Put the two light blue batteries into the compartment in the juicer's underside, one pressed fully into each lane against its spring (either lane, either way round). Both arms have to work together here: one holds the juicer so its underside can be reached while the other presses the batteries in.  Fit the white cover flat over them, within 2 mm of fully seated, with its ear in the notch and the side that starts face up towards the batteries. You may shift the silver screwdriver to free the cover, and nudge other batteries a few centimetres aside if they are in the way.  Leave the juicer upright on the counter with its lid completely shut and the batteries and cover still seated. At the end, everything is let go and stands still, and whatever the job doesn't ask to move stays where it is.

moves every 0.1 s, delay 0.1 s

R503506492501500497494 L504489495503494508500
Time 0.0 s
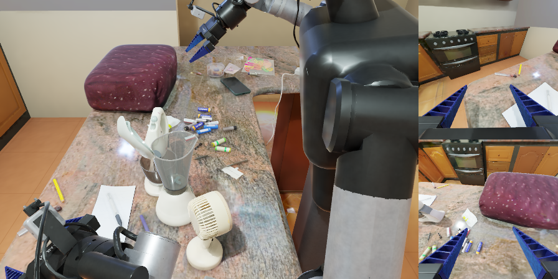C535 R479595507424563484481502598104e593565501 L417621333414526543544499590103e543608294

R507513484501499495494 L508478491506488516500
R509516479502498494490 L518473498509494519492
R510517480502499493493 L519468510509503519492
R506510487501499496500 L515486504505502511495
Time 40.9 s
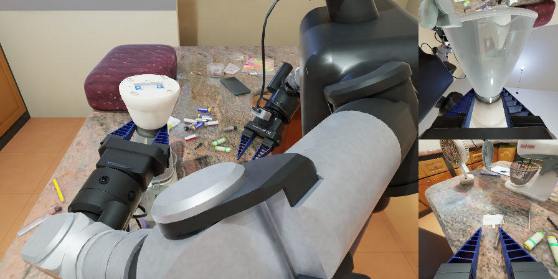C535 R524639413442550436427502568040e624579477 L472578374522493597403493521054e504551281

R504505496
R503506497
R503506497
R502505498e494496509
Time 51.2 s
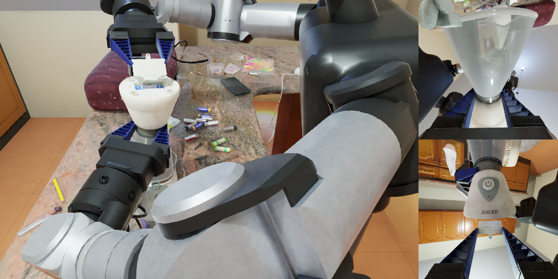C535 R474550372527523407595509530056e512551460 L472578374522493597403493521054e504551281

R500506499496500498500
R500505499496500498500
R501507498496500498500
R500506499496500499500
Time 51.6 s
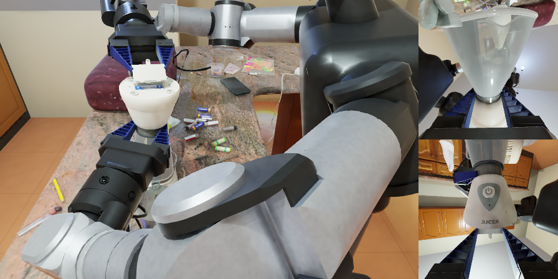C535 R474552372527517405595508529056e512555459 L472578374522493597403493521054e504551281

R500506499
R500506499
R500505500
R500503500
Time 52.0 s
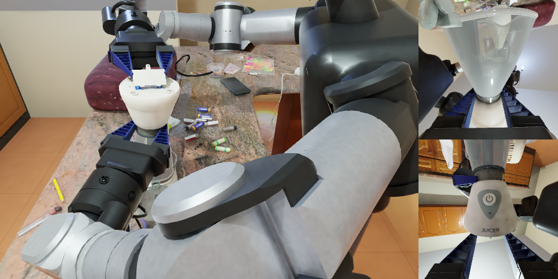C535 R474554371528514405595509529056e513557459 L472578374522493597403493521054e504551281

hold
R500502500500500499514
R500502500500500499513
R500501500502500500508
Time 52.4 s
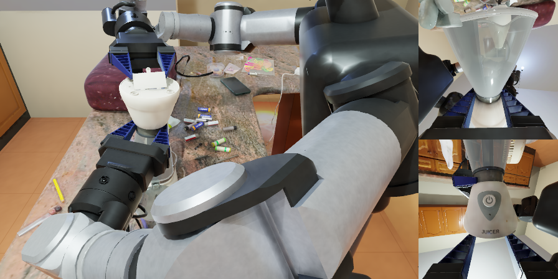C535 R474555371528514405595508529064e513558459 L472578374522493597403493521054e504551281

R500500501503500501500
R501498501504500502479
R501499500505500502479
R501499499505500502465
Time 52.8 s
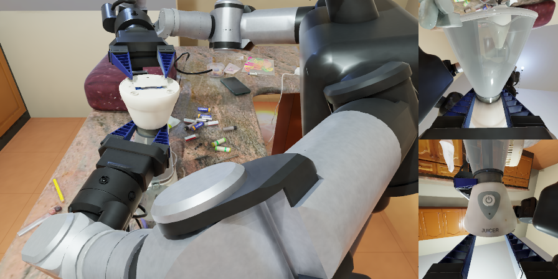C535 R474555372527519406595508529054e513556459 L472578374522493597403493521054e504551281

R500499499505501501476
R500502499503501501487
R500505499
R500505500
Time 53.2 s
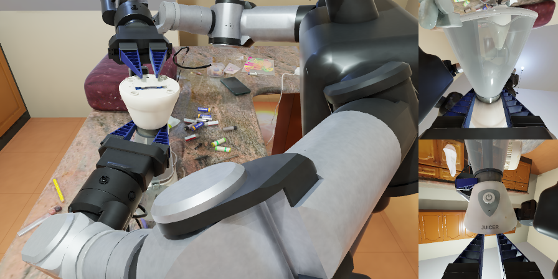C535 R474555371526524406595509529026e513554460 L472578374522493597403493521054e504551281

R500505499
R499506499
R500505499
R500506500
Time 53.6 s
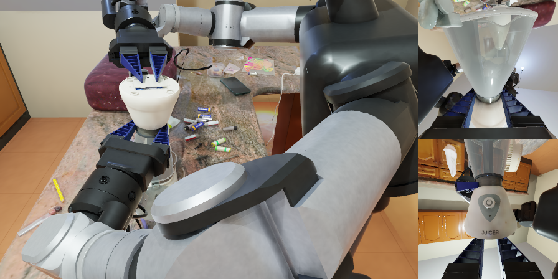C535 R474557371526524406595509529025e513555460 L472579374522493597403493521054e504551281

R499508500
R499507500
R500506500
R500504500
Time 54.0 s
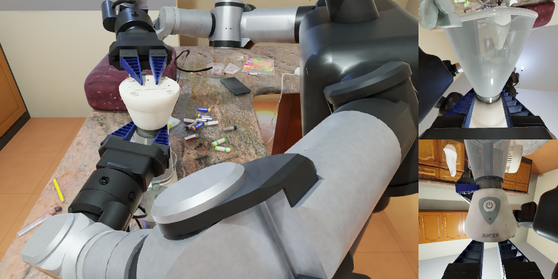C535 R474558371526523406595509529025e513556460 L472579374521493597402493521054e504551281

R500503500
R500503500
R500503500
R500502500
R500502500
R500502500
R500494502503500500500
R500485504506500501500
R499478509510502503506
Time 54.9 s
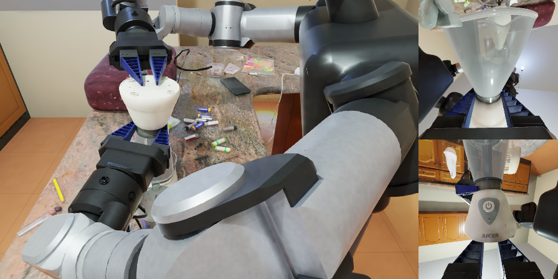C535 R474558372526526407595508529025e513554460 L472578374522492597403493521054e504551281

R498475512512505504506
R499474513514506505514
R499475513515505505511
R499475513516505506515
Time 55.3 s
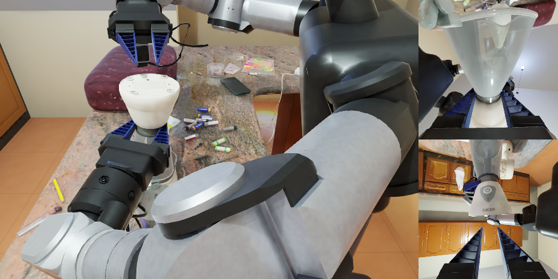C535 R473550377518545413597507523037e514542463 L472578374522492597403492521054e504551281

R498476514516506505510
R499483508508504503506
R500491502
R501498500
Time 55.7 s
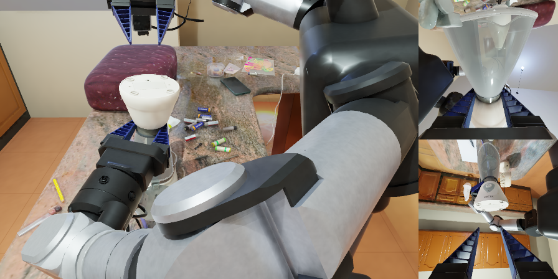C535 R472543381510560421598508518049e516530463 L472578374522493597403492521054e504551281

R501497499
R501497499
R501497499
R501498499
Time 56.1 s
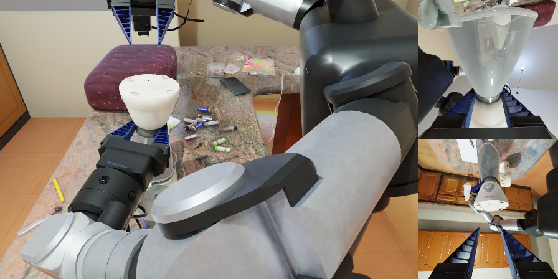C535 R472543381510560420598508518049e517530464 L472578374522493597403493521054e504551281

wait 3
R499499512500504502500
R498499524499508503500
R498502531498510503500 L501500499501500506490
R499504529498509502500 L501500499503499512490
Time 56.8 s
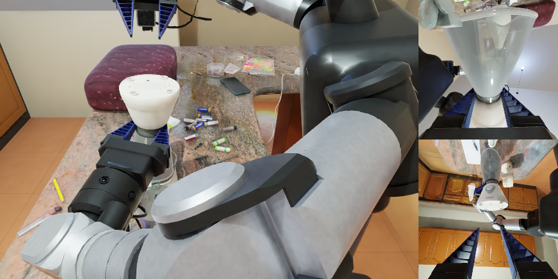C535 R471542387502558419599512510049e521531471 L472579374522493597403491521054e504551281

R499503530498509502500 L501498499505499522490
R499502530498509502500 L502499499506500529490
R499502530499510502500 L501498499507500531490
R498502529499510502500 L501499498507499531490
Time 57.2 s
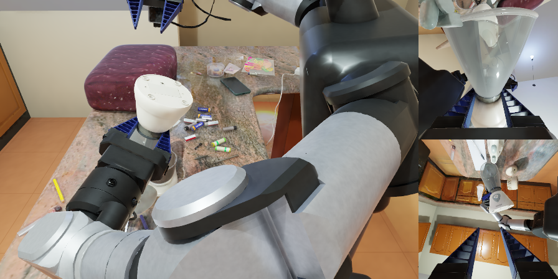C535 R470542400488556418599515496050e530533484 L473579374523494597412457519054e505551281

R498502529498509503500 L501498498507499531490
R499502529498509503500 L501498498507499531490
R499502530498510502500 L501498498508500531490e503507497
R499502530498510502500 L501499498507500531490e504507497
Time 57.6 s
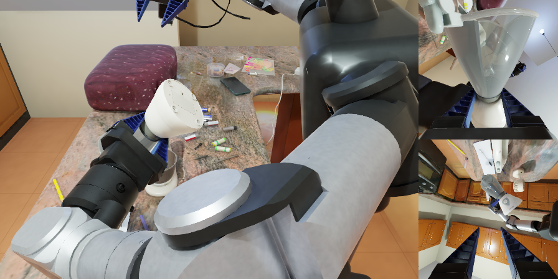C535 R469542412474553419597519482050e541535493 L474579373525496597440421512054e505553281

R498503530498510502500 L501499499508499530490
R498502529498510502500 L501499499507499530490
R499502519499506502500 L502501499507500528490
R500502509 L502501499507501528490
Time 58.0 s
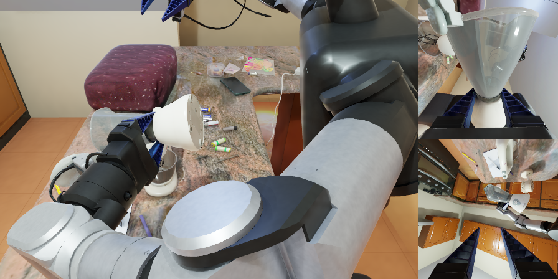C535 R468542423462549422592521468050e551535499 L475579372527497596481402502054e506555280

R500502503 L502503500507501527490
R500501502 L501503500507501527490
R500501502 L502506501508502530490
L503507501510502533490
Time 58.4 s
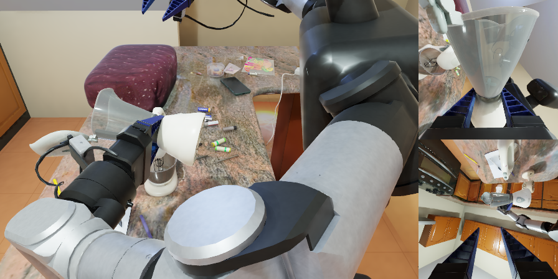C535 R468542424461549422592522468050e553535499 L476581372529499596523403492054e506556280

R500502501 L503509502510503534490
R500502501 L503512502510504534490
L503514503510505532490
L503516503509505531490
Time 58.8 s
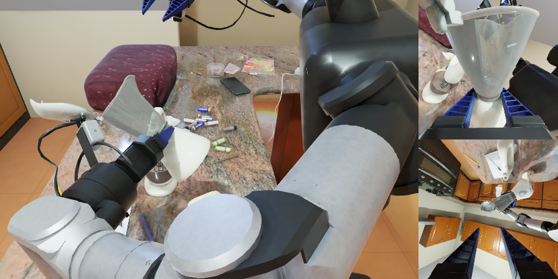C535 R468542425461549422592522468050e553535499 L478586373534502594566428478054e506559281

L503516504508505529490
L503516504508506527490
L503517504507505523490
L502518504506504521490
